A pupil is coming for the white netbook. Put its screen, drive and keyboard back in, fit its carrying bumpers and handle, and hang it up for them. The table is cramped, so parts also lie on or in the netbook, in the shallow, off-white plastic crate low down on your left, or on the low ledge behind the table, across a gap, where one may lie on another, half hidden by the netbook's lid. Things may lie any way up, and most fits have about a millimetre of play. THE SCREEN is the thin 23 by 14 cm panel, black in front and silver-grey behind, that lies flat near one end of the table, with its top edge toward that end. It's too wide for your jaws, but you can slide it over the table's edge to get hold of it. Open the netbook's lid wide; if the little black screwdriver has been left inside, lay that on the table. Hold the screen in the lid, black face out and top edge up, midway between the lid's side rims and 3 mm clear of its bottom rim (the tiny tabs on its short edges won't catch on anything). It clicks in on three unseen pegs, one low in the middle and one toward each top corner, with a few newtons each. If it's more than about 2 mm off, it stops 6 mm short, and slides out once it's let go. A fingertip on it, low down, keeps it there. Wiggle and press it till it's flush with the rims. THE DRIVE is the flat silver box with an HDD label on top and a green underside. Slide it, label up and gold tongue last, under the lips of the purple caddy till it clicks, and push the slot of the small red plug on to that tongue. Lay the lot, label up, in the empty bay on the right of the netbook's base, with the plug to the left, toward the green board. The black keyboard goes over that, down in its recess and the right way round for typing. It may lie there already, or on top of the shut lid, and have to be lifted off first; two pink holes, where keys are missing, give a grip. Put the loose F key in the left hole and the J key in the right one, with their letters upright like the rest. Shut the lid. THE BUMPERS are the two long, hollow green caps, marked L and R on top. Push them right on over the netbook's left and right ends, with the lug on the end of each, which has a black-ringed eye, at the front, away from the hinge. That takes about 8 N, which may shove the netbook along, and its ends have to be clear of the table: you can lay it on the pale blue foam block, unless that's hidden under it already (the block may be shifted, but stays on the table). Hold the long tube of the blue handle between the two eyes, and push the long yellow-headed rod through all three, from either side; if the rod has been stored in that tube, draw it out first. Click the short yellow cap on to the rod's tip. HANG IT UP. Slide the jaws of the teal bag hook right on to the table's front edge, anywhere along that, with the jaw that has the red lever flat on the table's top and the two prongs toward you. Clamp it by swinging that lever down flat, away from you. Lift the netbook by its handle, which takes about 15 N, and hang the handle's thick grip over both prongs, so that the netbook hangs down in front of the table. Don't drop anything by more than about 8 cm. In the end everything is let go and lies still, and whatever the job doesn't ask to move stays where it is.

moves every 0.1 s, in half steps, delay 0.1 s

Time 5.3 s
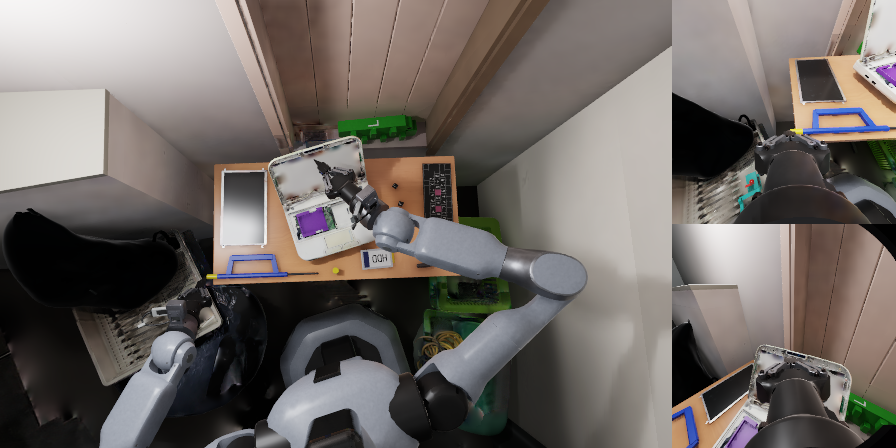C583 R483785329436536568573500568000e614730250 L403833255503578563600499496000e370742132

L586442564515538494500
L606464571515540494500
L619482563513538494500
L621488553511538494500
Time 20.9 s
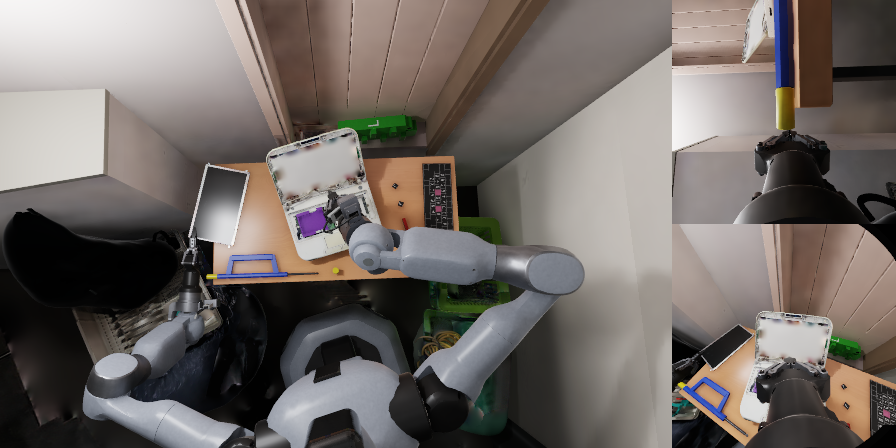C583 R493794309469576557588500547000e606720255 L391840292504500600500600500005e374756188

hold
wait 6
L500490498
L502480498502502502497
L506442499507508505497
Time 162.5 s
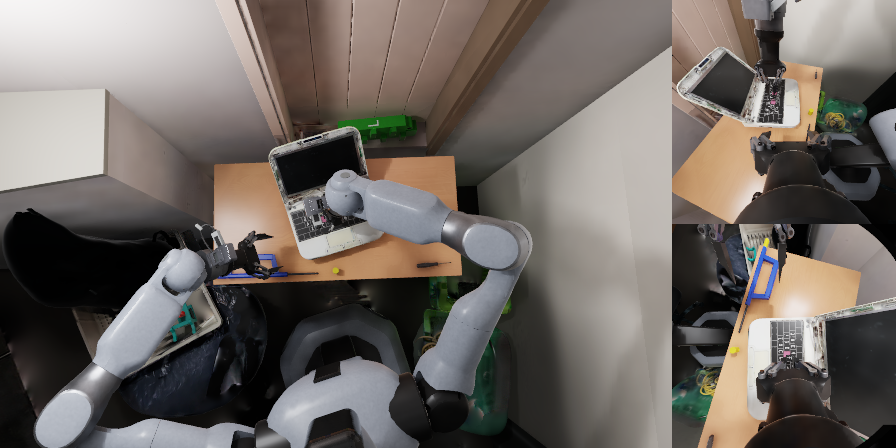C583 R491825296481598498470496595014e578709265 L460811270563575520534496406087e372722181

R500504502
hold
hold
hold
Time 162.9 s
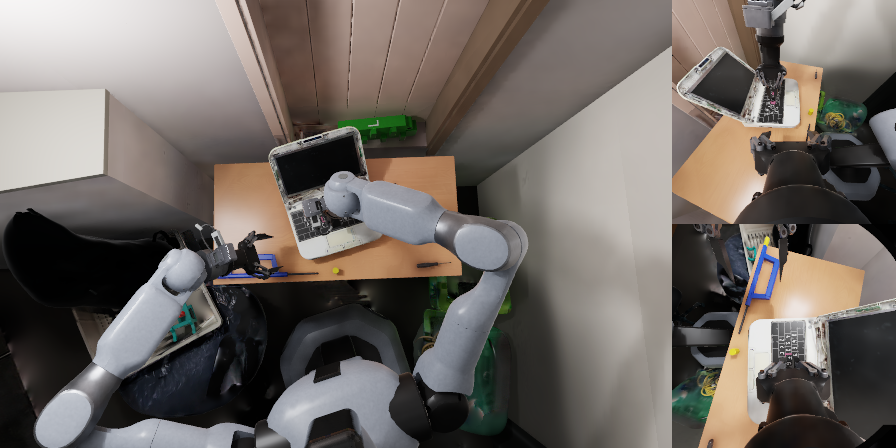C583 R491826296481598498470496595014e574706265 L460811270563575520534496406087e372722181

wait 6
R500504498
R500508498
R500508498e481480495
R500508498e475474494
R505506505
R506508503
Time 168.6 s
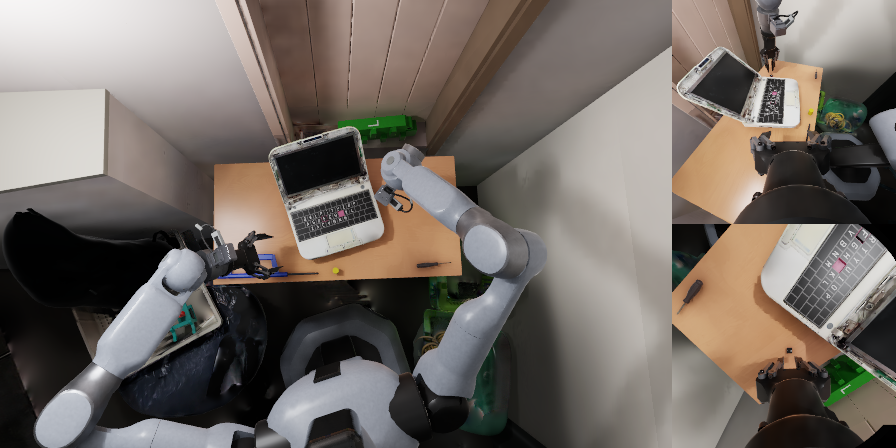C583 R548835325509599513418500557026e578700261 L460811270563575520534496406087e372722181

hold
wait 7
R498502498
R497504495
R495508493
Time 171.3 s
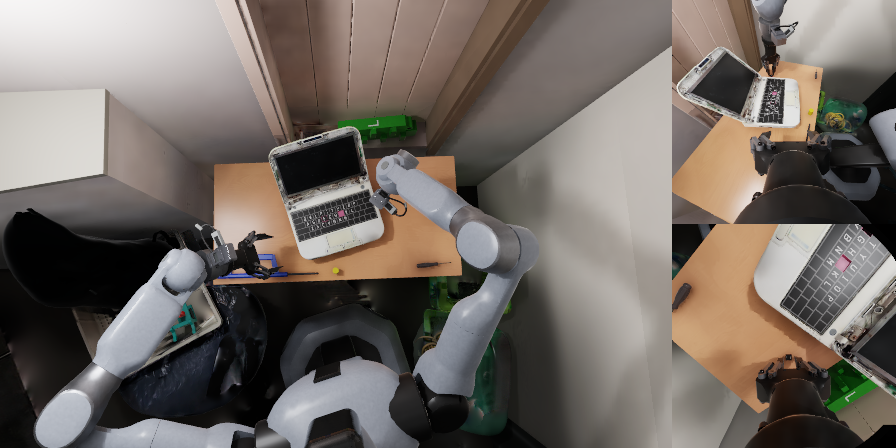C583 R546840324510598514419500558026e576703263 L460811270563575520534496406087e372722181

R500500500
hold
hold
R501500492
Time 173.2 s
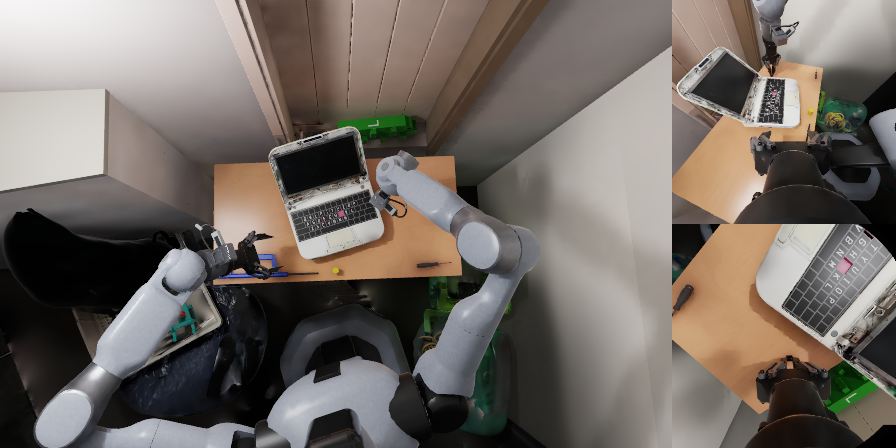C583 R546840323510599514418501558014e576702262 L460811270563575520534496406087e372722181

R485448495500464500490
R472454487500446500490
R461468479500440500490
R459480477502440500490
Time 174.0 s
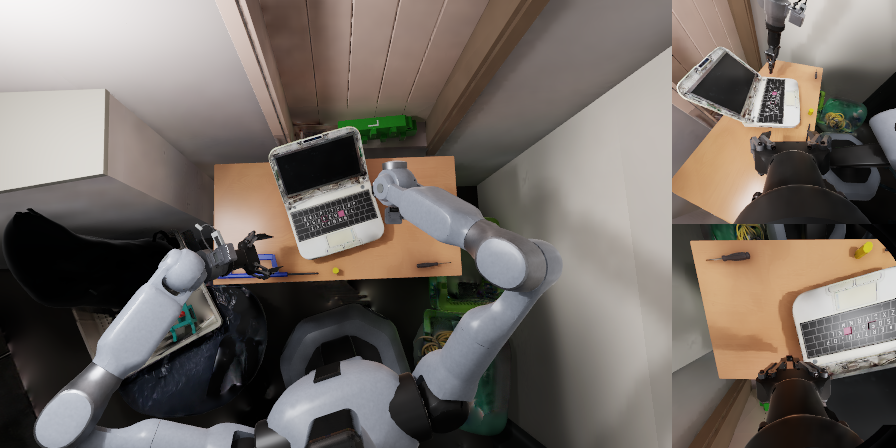C583 R534828318499598519401501487014e582694255 L460811270563575520534496406087e372722181

R456486474500440500490
R456486474500440500490
R457484476500440500490
R455484476500440500490e491486494
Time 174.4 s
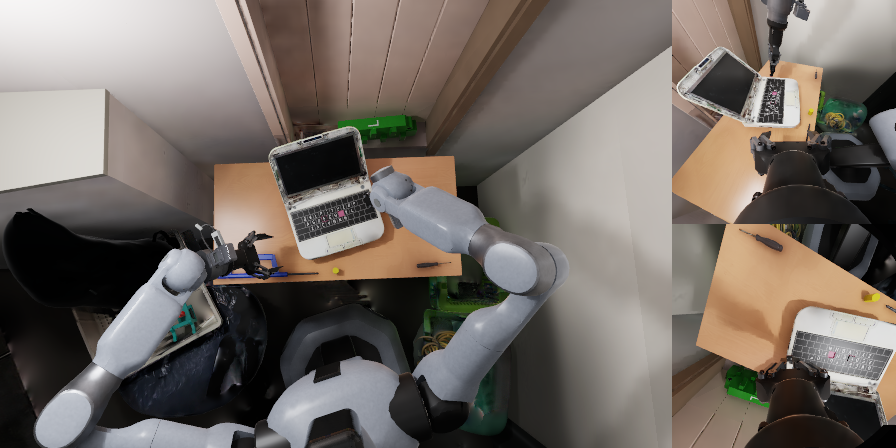C583 R526825314492598517417503444014e585694254 L460811270563575520534496406087e372722181

R455484476500440500490e479478494
R461486477502438498490
R463486477500440498490
R457486476500440500490e458472495
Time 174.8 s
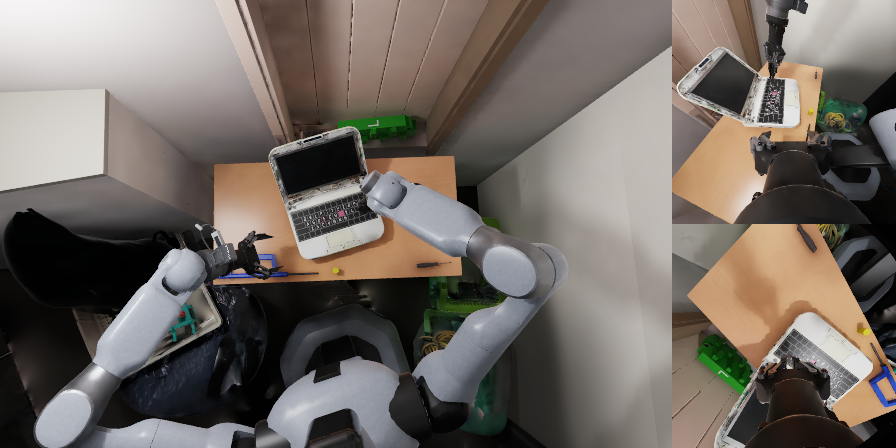C583 R516822308485598511455503411014e582691253 L460811270563575520534496406087e372722181

R457484480502440500490e440462494
R467484482502440498490
R464484484502440498490
R460484483502440498490
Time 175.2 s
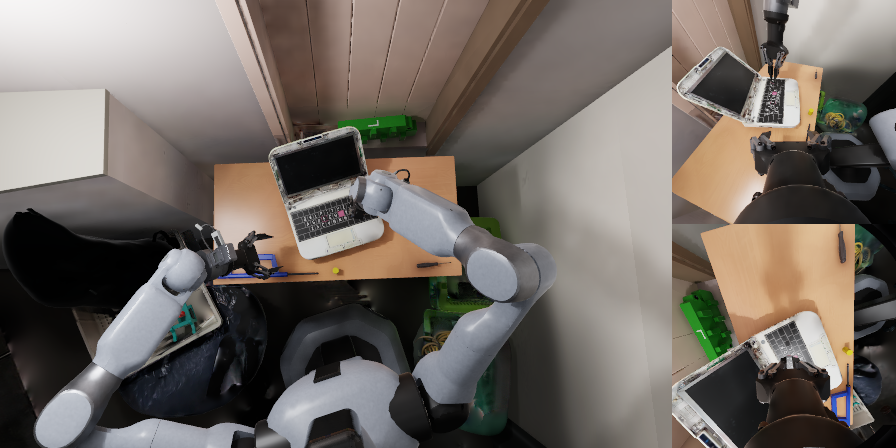C583 R508819304481598505493504400014e575687253 L460811270563575520534496406087e372722181

R468510488500450498490
R481538495500460500490
R492546497500476500490
R498536500500488500490
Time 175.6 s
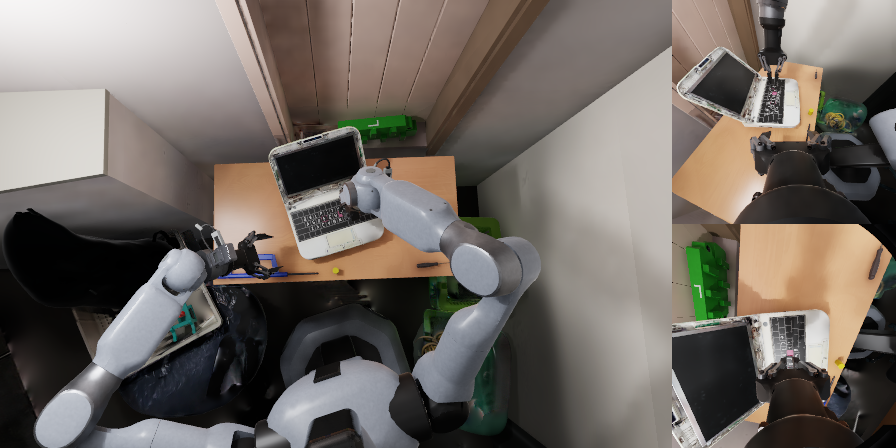C583 R503823301481598499528504404014e569688255 L460811270563575520534496406087e372722181

R497518504
R499506504
R497500504
hold
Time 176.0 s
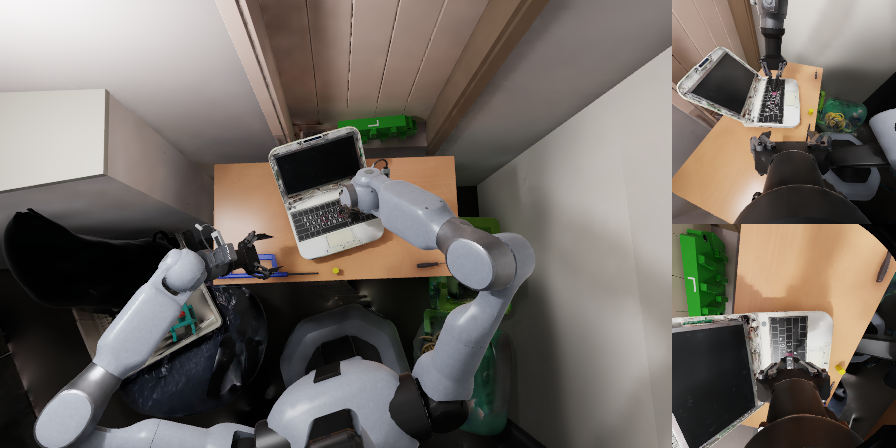C583 R503826301481598498530504405014e568690257 L460811270563575520534496406087e372722181

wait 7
R500504500
R500508500
R502506498
R502504500
R500506500
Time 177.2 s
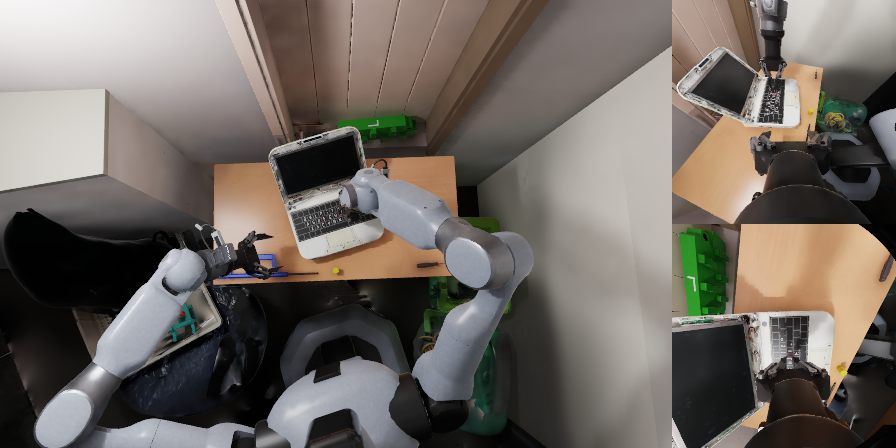C583 R502827301481598499530505405014e568691257 L460811270563575520534496406087e372722181

R500506500
R502506498
hold
hold
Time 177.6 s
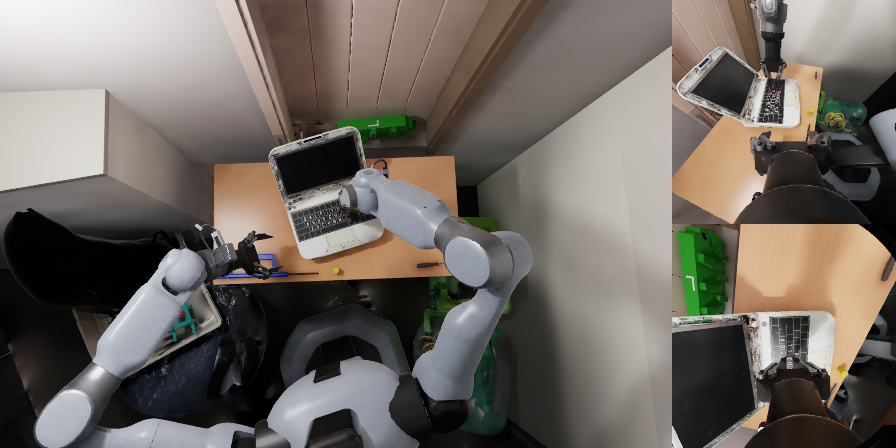C583 R502828301481598499530505405014e568691258 L460811270563575520534496406087e372722181

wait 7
R500500500500500498514
R500500500500500498507
R498500500500500500505
hold
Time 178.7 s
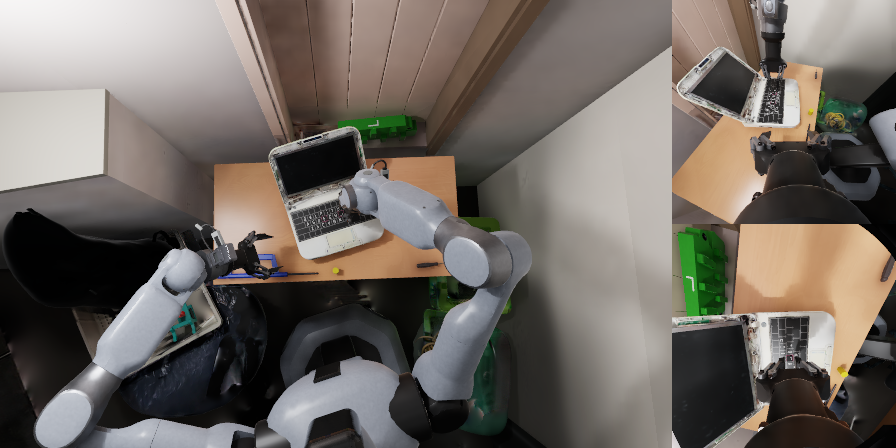C583 R503828301482598499530505405021e568691258 L460811270563575520534496406087e372722181

hold
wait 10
R502478500495506505500 L496498513503496492500
R502456500490514510500 L492496525509494485500
R500450500482530519500 L479494551512490480486
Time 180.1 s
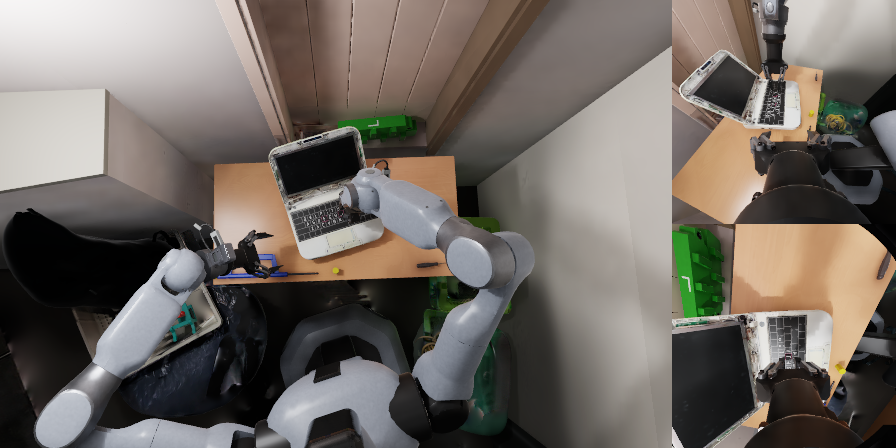C583 R502824300478597496526502403021e572692257 L460810273566571523535497407087e372724181

R497458493475542526500 L473490573514488476486
R496478487471546527500 L466490577514488476469
R493492485471546527500 L468492570512488478477
R491502482471548527500 L470492566512490480465
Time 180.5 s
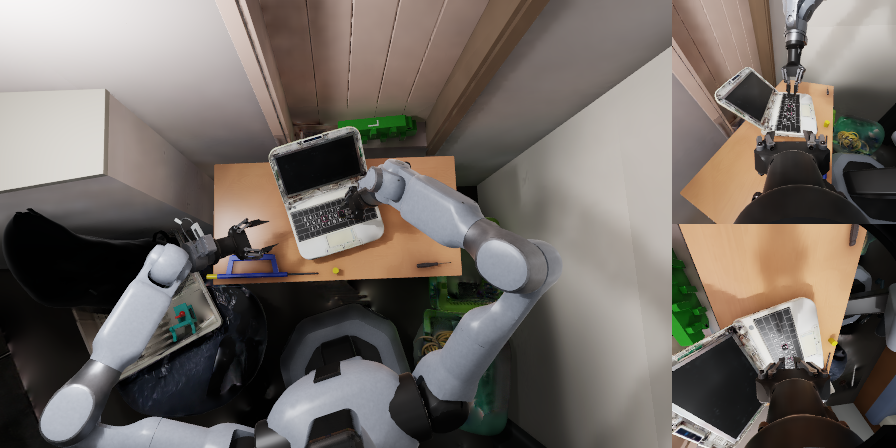C583 R501818299459590489499487401021e584694255 L456808285574558533541500409062e371729181

R492502478471548527500 L475492565512492480475
R492502476469546527500 L474494567512490480464
R492502476469546525500 L472494566512490480475
R492504476466546521494 L469492574514488476474
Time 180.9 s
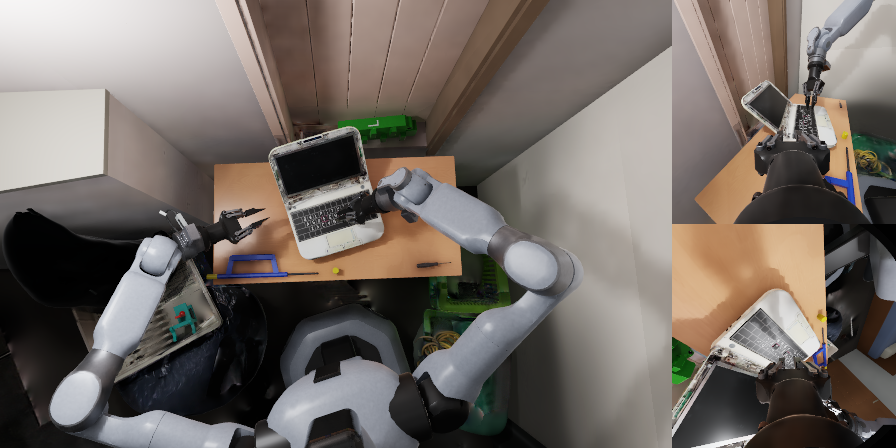C583 R498818296435575490467461414021e599704252 L451805300580541544547501412016e372736187

R491504472464546518494 L465490587517488472485
R492504474465546516491 L460490603518486469494
R493502472463546516494 L454488616520482465500
R493502472463546516493 L480514594517486474500
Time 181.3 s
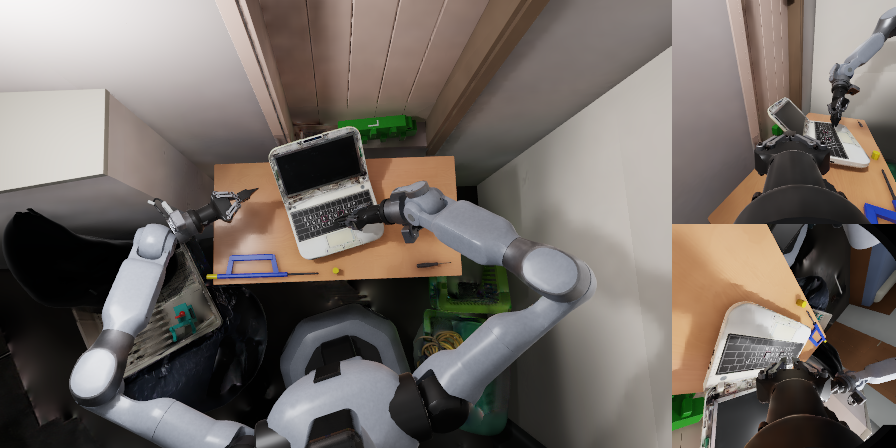C583 R497818292425566496450439439013e607710249 L446801317583518553554501416000e376745195

R491502472463546516500 L508544570511490484500
R489504472461544516500 L521538540506496491500
R488502474459544515500 L517530521e523514530
R492502478457542513496 L500510510e511494518
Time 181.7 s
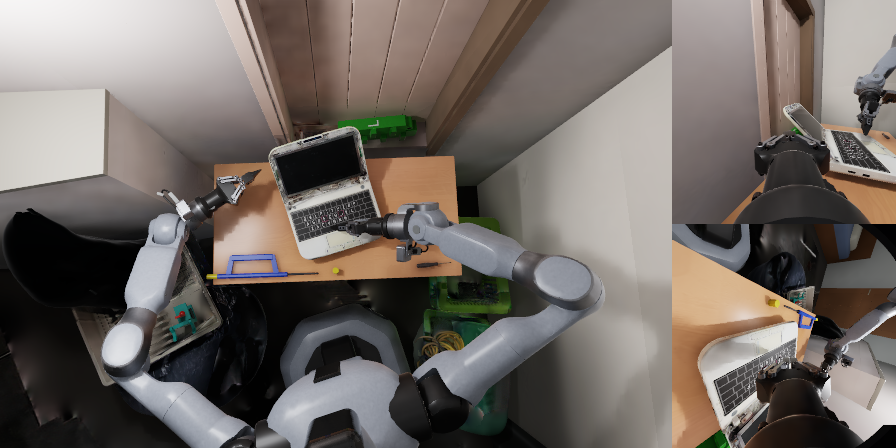C583 R495818289418557507443421478005e615716245 L447806329581505559559500419000e383756206

R490502478456540511500e523526486 L502506502
R489502482456538509500e518524489
R487498480454538510500
R489498482456538511500
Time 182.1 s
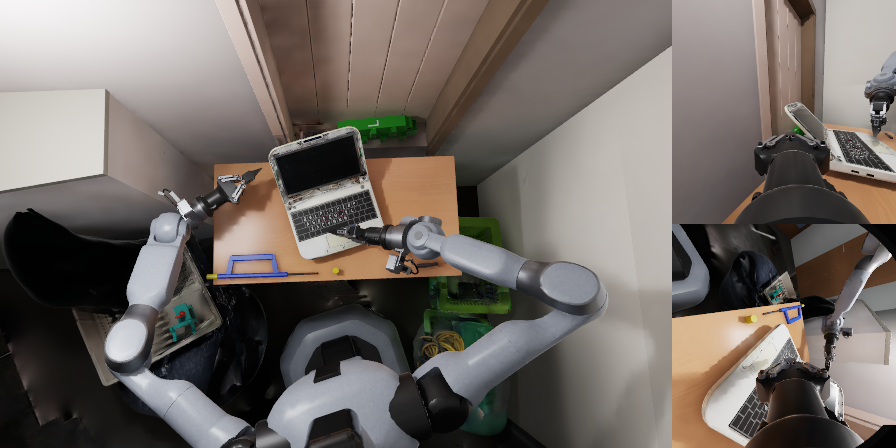C583 R493819285417554514450417523000e619721242 L447807329581505559559501419000e384756207

R489500482456538511500
R488500478453536512500 Le505486509
R488500476451534512500 Le504484511
R488500474449532512500 L502504498
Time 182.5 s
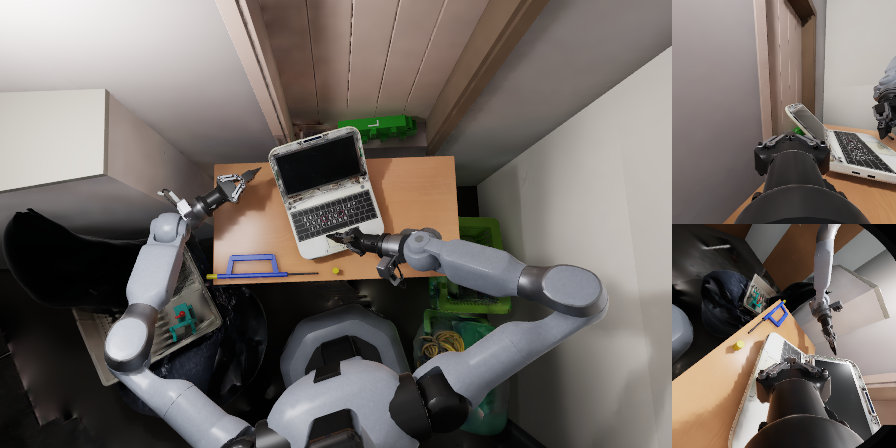C583 R491819282417553520469428562000e620723241 L447807330581505559559501419000e384755208

R489498472449528512500
R489500472449528514500
R490500476449530514500e512524492
R491502472447528511500e512524492
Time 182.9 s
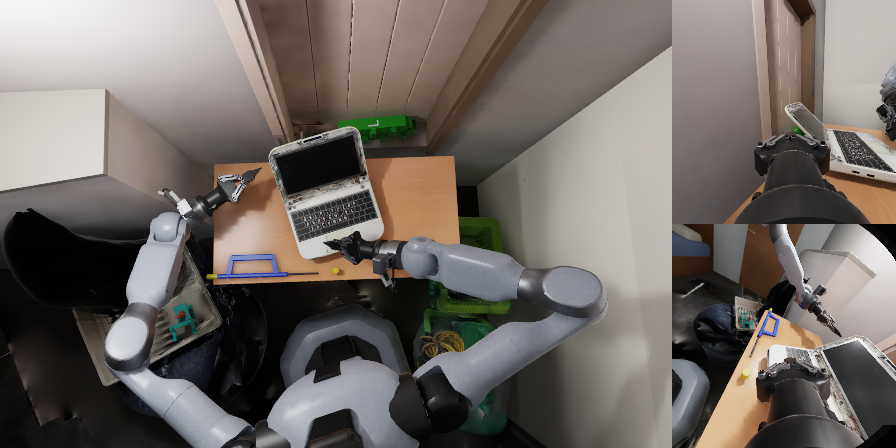C583 R489819277417553518492456589000e621725240 L447807330581505559559501419000e384754209

R488498474449528514500
R491514482457524513500
R496534489464520510500
R500534498475512506500 Le505490507
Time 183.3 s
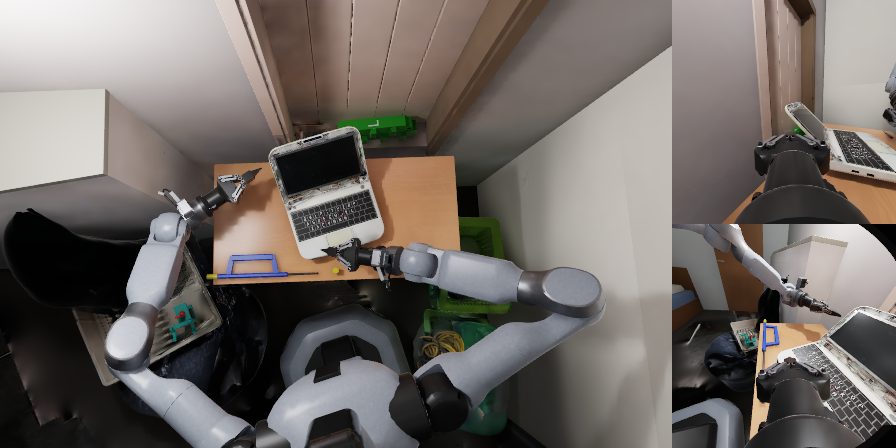C583 R487820271415551516512490599000e622729240 L447807330581505559559501419000e385754209

R502526502485508506500 Le505490507
R501514504493504503500
R502508502
hold
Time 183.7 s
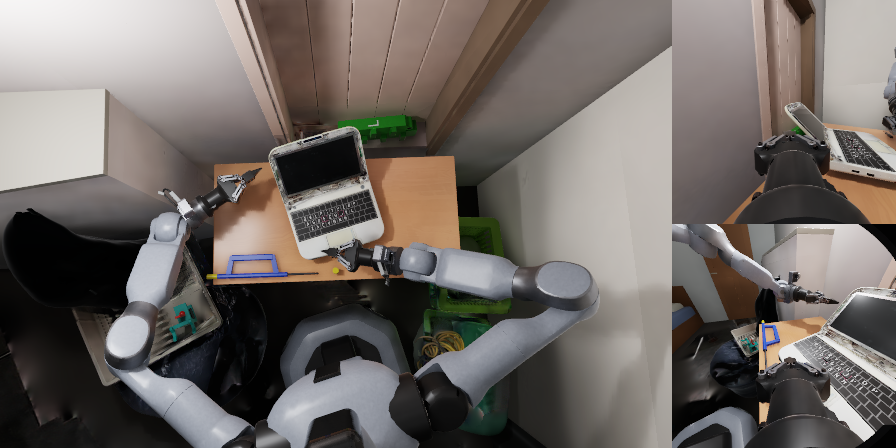C583 R487825271415550515517500598000e621731243 L447807330581505559559501419000e385753209

hold
hold
hold
hold
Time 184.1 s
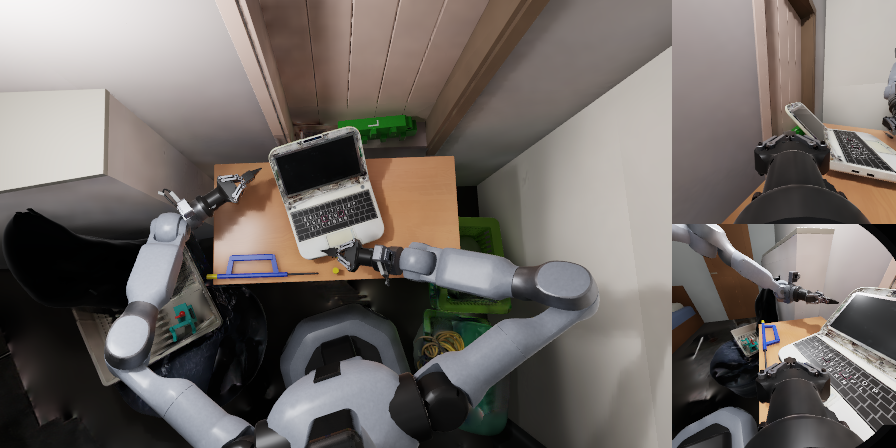C583 R487825271415550515517500598000e621731243 L447807330581505559559501419000e385753209

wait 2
R506498513501494496500
R514498527501490492500
R526494559505480485500
R535494577506472479500
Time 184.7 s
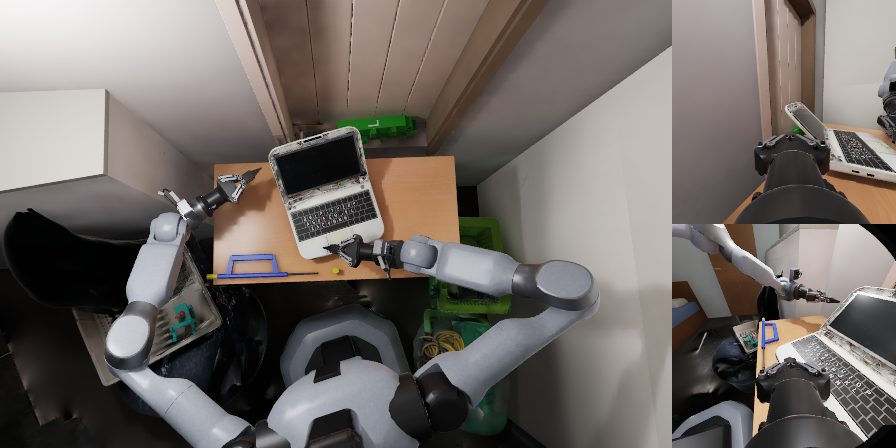C583 R489825274416554509511500599000e619729244 L447807330581505559559501419000e385752210

R540488598508472477500
R542490597506472475500
R544492597508472475500
R542494597508472477500e440478544
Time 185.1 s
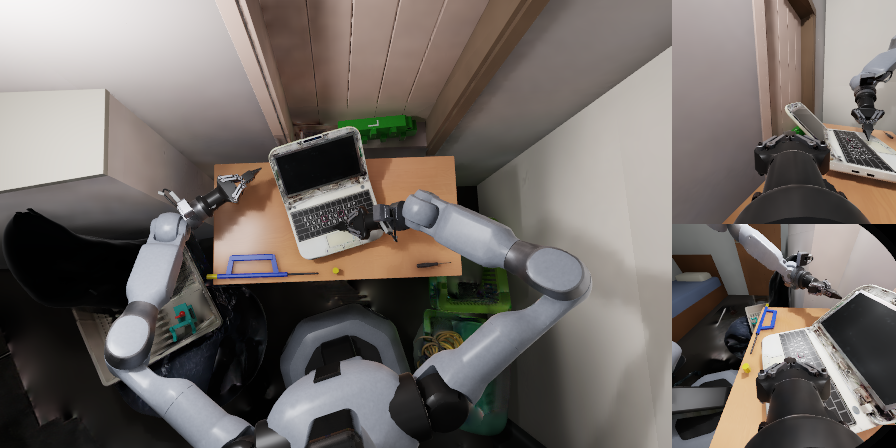C583 R498823292428568492485497599000e610721251 L447807330581505559559501419000e385752210

R524506571504484487500e455498535
R506514550503496494500
R503518519
R498510510
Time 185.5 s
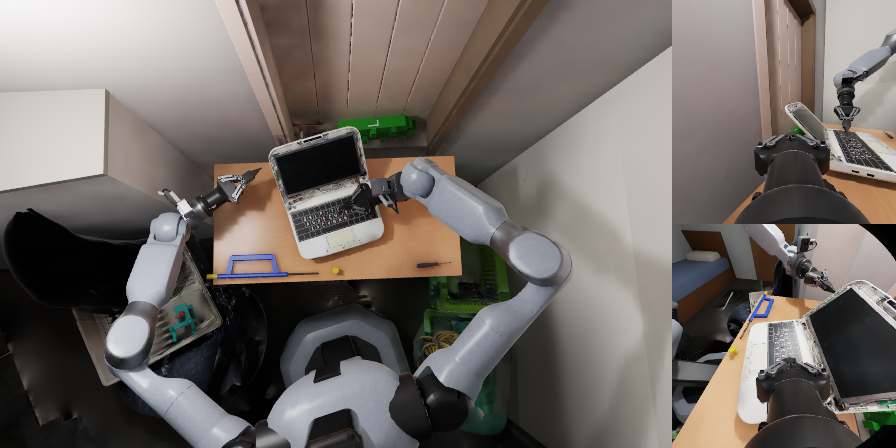C583 R501825303433573489478495597000e603719257 L447807330581505559559501419000e385752210

R500506502
hold
hold
hold
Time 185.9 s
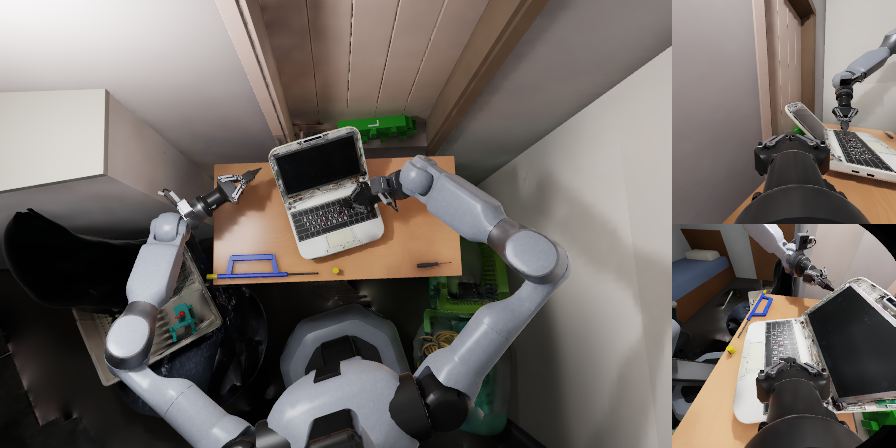C583 R501826303433573488478496597000e602720258 L447807330581505559559501419000e385752210

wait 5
R500504500
R500508500
R500510500
R500508500
R500508500
R500508498
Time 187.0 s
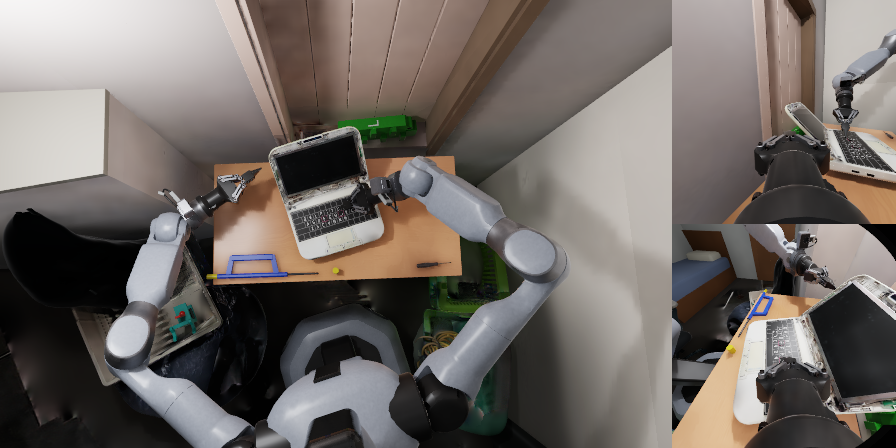C583 R501827303433573488478496597000e601721258 L447807330581505559559501419000e385752210

R502508498
R503504494
R503504492
R503502492
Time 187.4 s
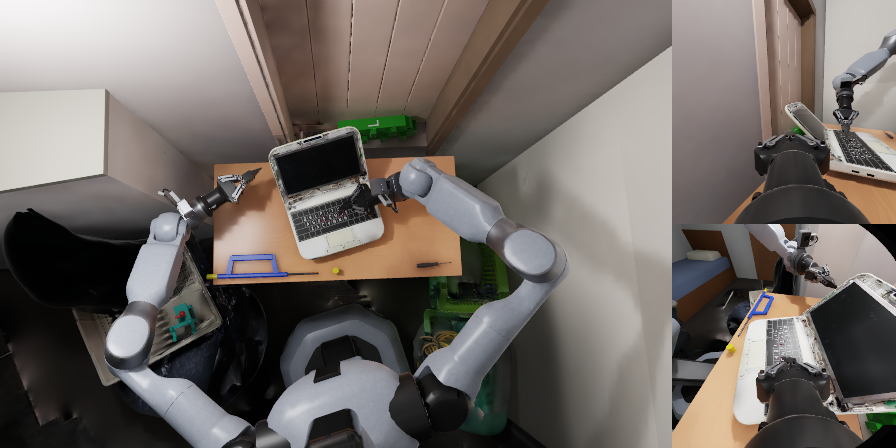C583 R501828302433573488478496597000e602721258 L447807330581505559559501419000e385752210

R503502494
R503502496
hold
hold
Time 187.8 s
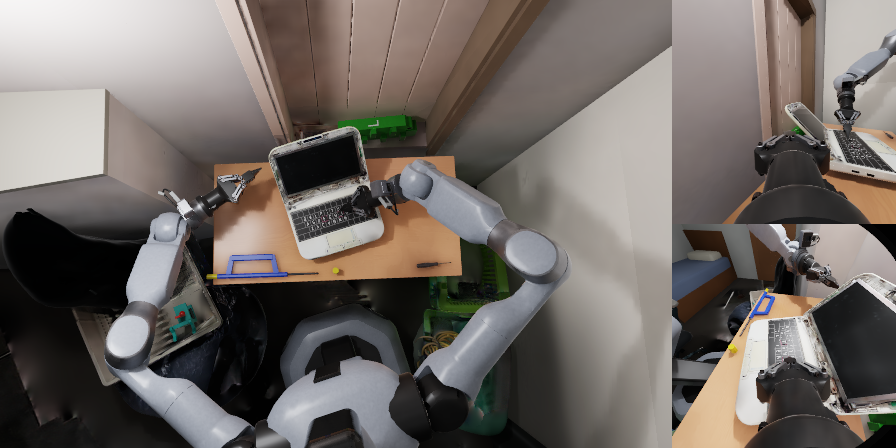C583 R501828301433573488478496597000e602721258 L447807330581505559559501419000e385752210

hold
R502488500
R502476500
R478478454498516514500
R455486407495534528500
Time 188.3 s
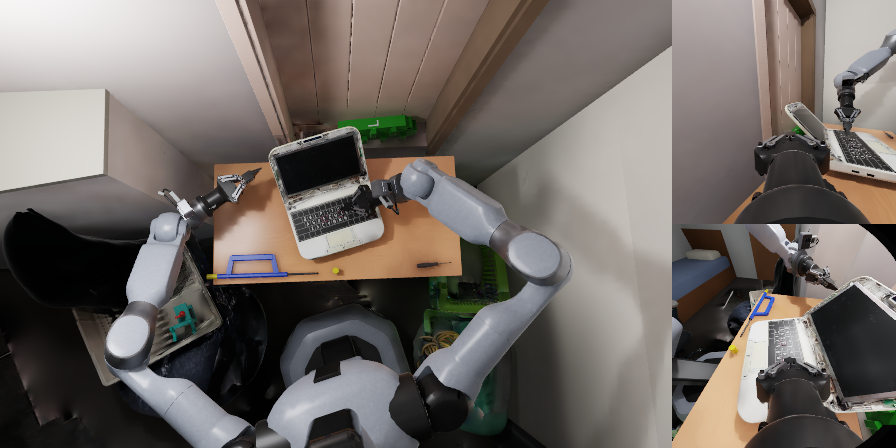C583 R500825301430571493484493598000e607722254 L447807330581505559559501419000e385752210

R443500362490540535500
R436498355490540537500
R450514378491528529500
R465526407493518519500e515546493
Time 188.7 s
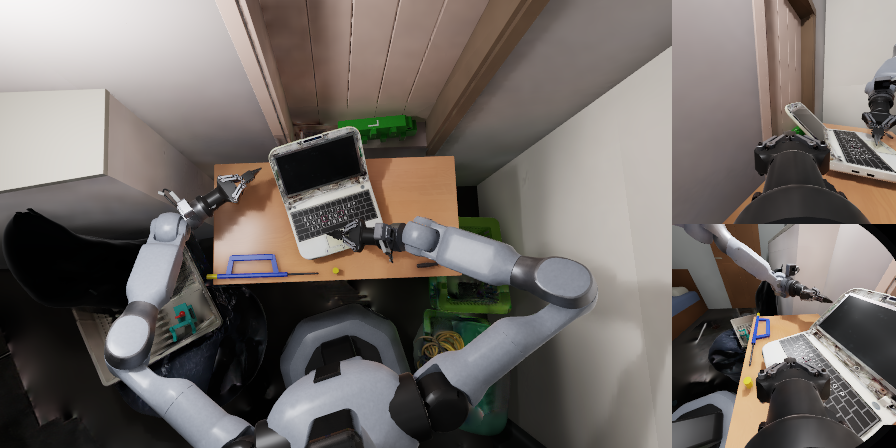C583 R490825280417555511511496599000e619729244 L447807330581505559559501419000e385752210

R487530455496510510500e504532503
R500526478
R504514501
R504510503
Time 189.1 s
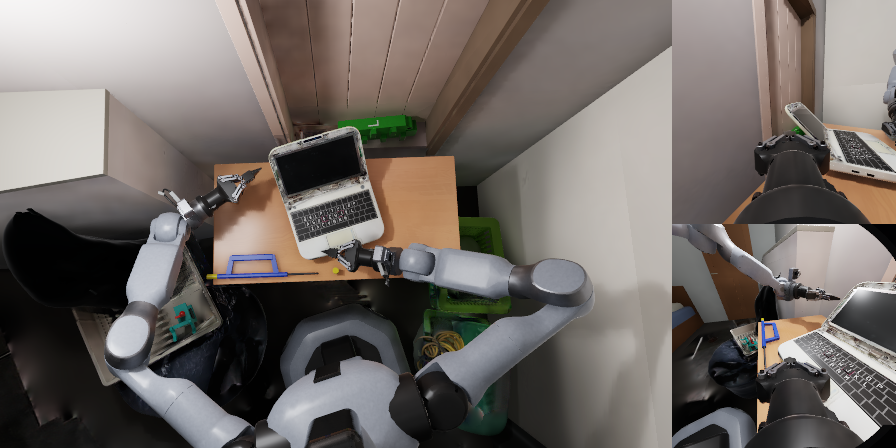C583 R487829271414548515517500599000e620735244 L447807330581505559559501419000e385752210

R504510503
R504510503
R506510503
R506510501
R506510501
R506510501
R506510501
R506510501
R506510501
R506510503
R506510501
R506510501 L509500508
R506510503 L518500513
R506510503 L538500527500500498500
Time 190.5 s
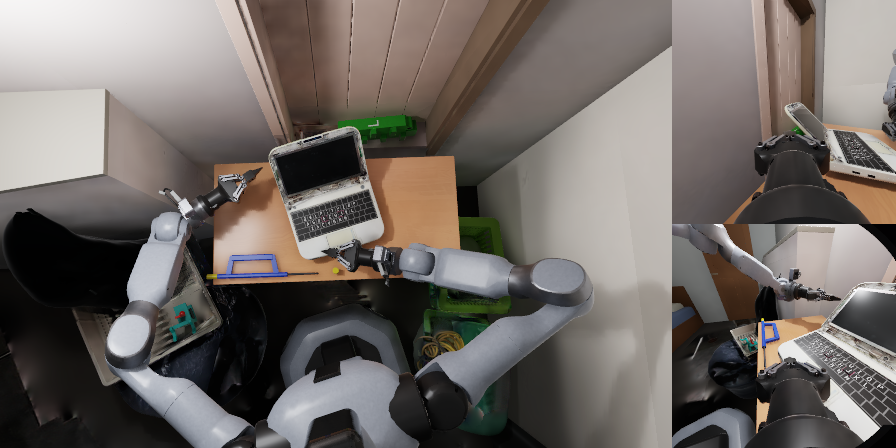C583 R487829271414548515517500599000e620735244 L449807330581505559559501419000e386753211

R506510501 L548502537
R506510501 L553490521
R506510501 L544476504
R506510501 L531452471
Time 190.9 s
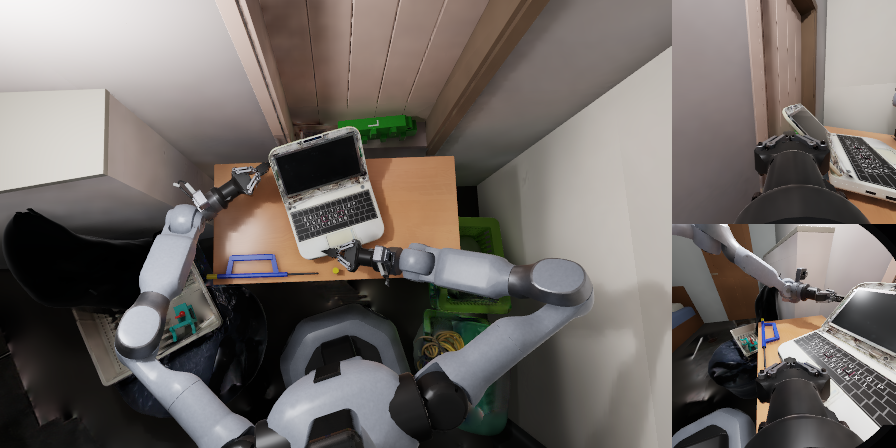C583 R487829271414548515517500599000e620735244 L458806335581504559559500419000e389752214

R504510501 L528438444
R504506503 L529438426
R501502504 L534446419
L538462411493502505500
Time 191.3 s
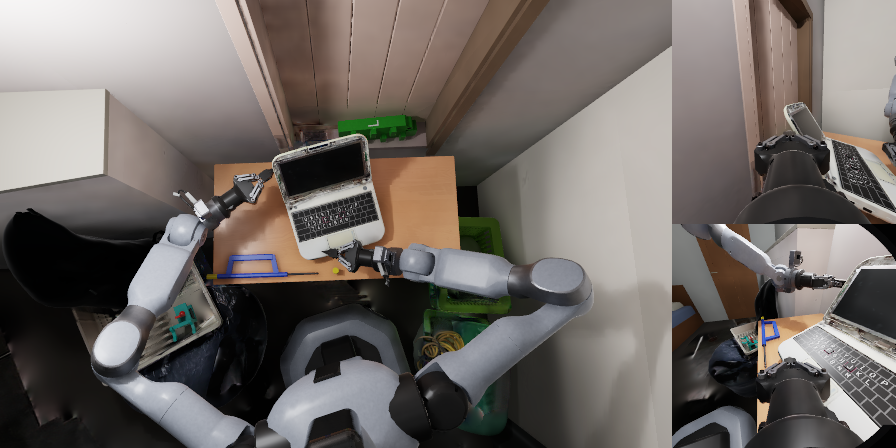C583 R487830271414549515517500599000e620735244 L462795326580504560560501420000e382742206

L538472407490500510500e460454426
L541482404487498514500e465458423
L541490404485498516500
R498490500 L543504402485498518500
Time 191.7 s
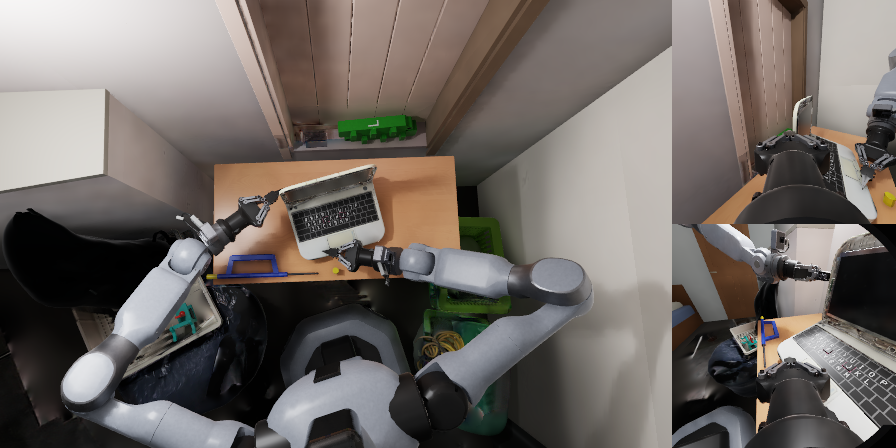C583 R487830271414549515517500598000e620735244 L467791309577516562563500422000e375733192

R496482499 L541516406485498518500
R522460479500498502500 L538532407483498517500
R550444458 L535540415485498518500
R555440451 L530552422485498518500
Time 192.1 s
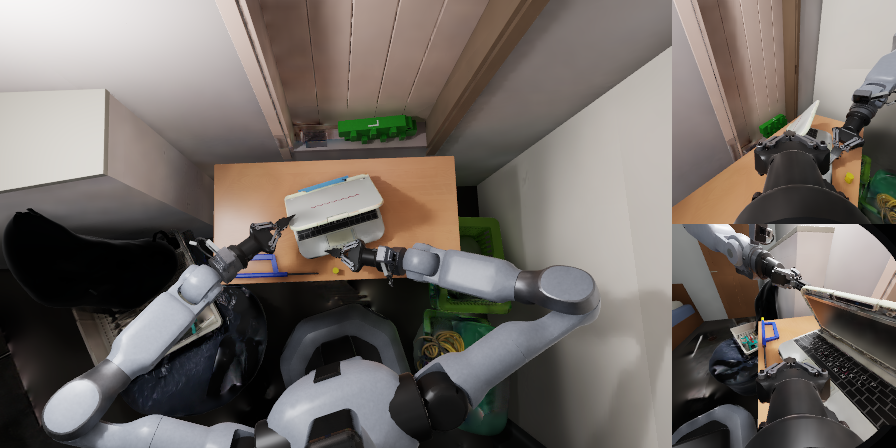C583 R493825269415550515517499599000e627737233 L474798290570536562566501425000e372727183

R546442455 L527560425483496517500
R530458469 L521568437485496516500e498510500
R516470480 L520572443485496514500e500516512
R504482489 L513572460491498507500
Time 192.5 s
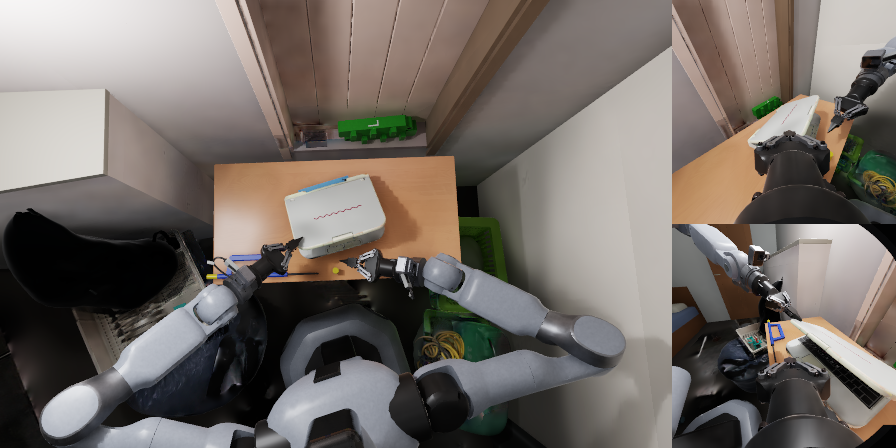C583 R501817263414550515517500598000e637744212 L477811278563550560568501427000e372727182

R497488491 L513566472495500503500
R495494493 L501562484
R495494493 L500550488
R495496493 L495538493
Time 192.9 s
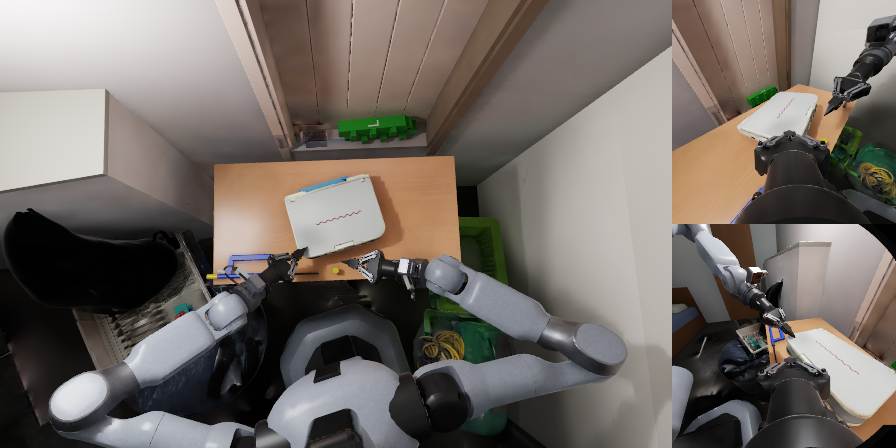C583 R501817263414549515518500598000e638746209 L480821274562552559568501427000e372730186

R495496493 L491532492
R497496495 L492518497
R499498496 L494510497
L496506499
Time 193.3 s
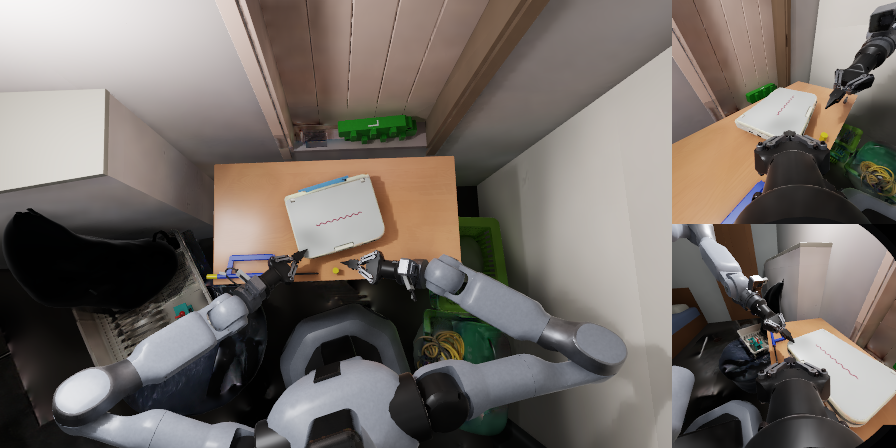C583 R501816262414549515517500599000e638746209 L479824273563552559568501427000e372732187

L496506499
L496506499
L496506499
L496506499
L496506499
R502500514498510500500 L487490492
R503502529496520497500 L480472484
R518508572493534493514 L461440469495502503500
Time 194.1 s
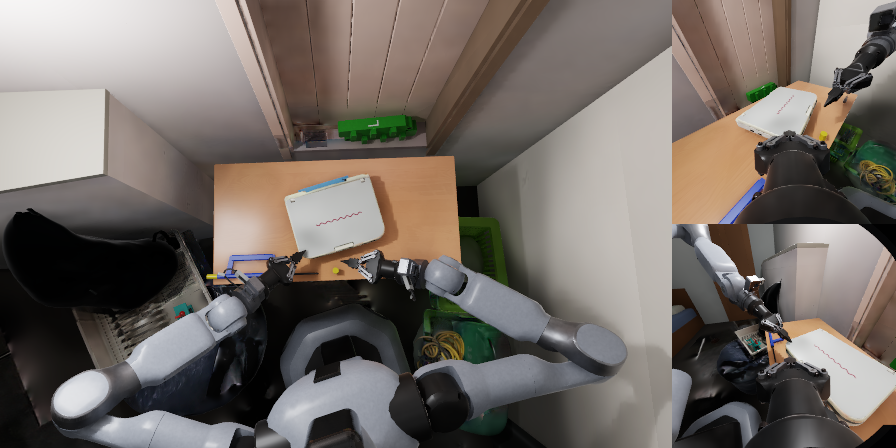C583 R501816265416550520524501597000e638745210 L477823272562553558569500427000e371730180

R530510609491544490506 L446416458493504507500
R538512632492546488510 L425430463489504518518
R541512637490544490505 L415458463483506526518
R541508641491542490516 L412470458481506529530
